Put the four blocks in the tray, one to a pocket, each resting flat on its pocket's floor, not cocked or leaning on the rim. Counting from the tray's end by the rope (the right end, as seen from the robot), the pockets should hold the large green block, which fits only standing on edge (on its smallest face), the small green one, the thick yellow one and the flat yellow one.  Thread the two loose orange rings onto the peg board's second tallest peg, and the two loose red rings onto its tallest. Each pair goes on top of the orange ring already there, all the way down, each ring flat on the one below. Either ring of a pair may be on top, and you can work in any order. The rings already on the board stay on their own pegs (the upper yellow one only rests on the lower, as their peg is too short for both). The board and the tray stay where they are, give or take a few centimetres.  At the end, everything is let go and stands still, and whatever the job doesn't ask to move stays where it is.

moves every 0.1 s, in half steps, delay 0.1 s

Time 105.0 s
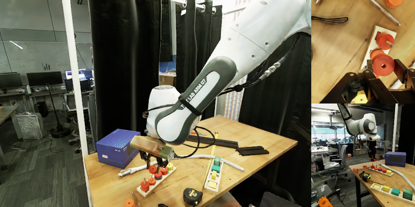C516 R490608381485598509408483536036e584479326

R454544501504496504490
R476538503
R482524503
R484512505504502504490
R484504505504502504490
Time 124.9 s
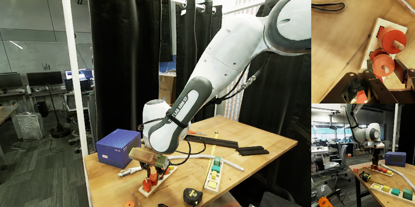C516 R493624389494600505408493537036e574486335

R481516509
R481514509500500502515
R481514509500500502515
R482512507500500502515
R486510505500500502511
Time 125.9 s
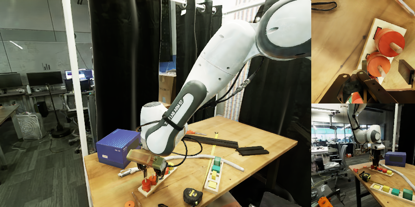C516 R491626390494600505408493537051e572488337

hold
hold
R502498498
R504486496
R506472496
R507436490498502500500
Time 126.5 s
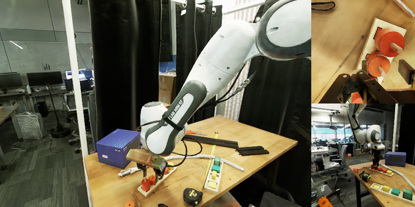C516 R490625390493600505408492537051e573488336

R507402482498504498500
R485418441496526494510
R464446402492546492510
R445490371491562489508
R436522362489570489500
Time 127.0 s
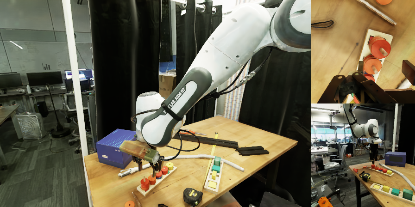C516 R484614381494600504415493552061e574485331

R441540386491564489500
R445550415491558489500
R455558451493544490500
R461562476494534492500
R470558496496522492500
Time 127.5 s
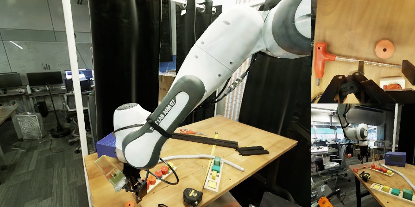C516 R474622362497600501434498575060e566488328

R478550507498516494500
R483540511498512496500
R485534511500508496500
R489526509500508498500
R494522508500506498500
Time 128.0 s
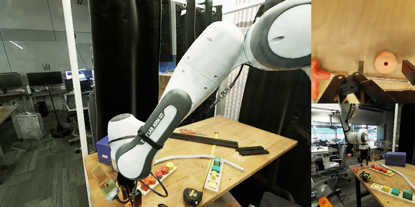C516 R471630362500600499437501578060e561493330

R496514506502506498500
R496508506502506498500
R496506506502506498500
R496504506
R498504506
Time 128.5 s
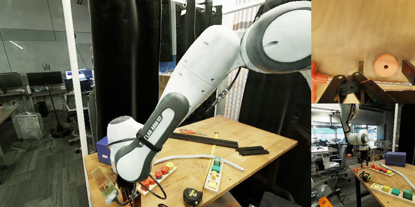C516 R471631362500600499438501579060e559494331

R498504506
R500504504
hold
hold
hold
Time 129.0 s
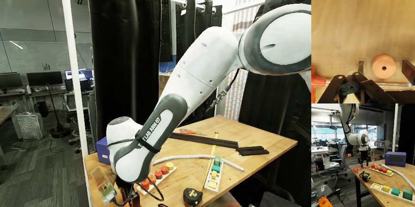C516 R470632363500600499440501580060e559495331

hold
hold
hold
hold
hold
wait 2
